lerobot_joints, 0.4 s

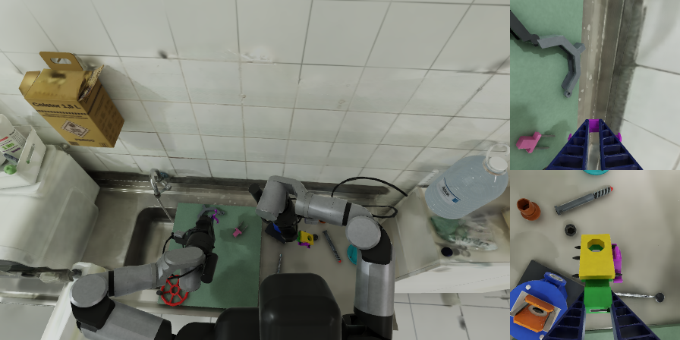R joints -122 -36 95 -82 -117 97 71, 337 -92 160, -14 -39 -91, -99 7 12, 26. L joints -80 94 -87 -147 23 61 -104, 420 226 138, 78 -3 -63, 63 6 77, 13. Camera 58 50 1170, 48 0 -88, -2 -100 -1
{"right_j1.pos": -121.9, "right_j2.pos": -36.3, "right_j3.pos": 95.1, "right_j4.pos": -82.2, "right_j5.pos": -117.4, "right_j6.pos": 96.5, "right_j7.pos": 70.5, "right_grip.pos": 25, "left_j1.pos": -80.0, "left_j2.pos": 94.0, "left_j3.pos": -86.8, "left_j4.pos": -146.7, "left_j5.pos": 22.7, "left_j6.pos": 61.1, "left_j7.pos": -103.9, "left_grip.pos": 13}

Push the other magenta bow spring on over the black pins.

{"right_j1.pos": -123.4, "right_j2.pos": -36.0, "right_j3.pos": 94.2, "right_j4.pos": -84.2, "right_j5.pos": -115.8, "right_j6.pos": 96.0, "right_j7.pos": 68.4, "right_grip.pos": 0, "left_j1.pos": -78.9, "left_j2.pos": 93.5, "left_j3.pos": -87.9, "left_j4.pos": -146.5, "left_j5.pos": 17.1, "left_j6.pos": 60.4, "left_j7.pos": -101.9, "left_grip.pos": 0}
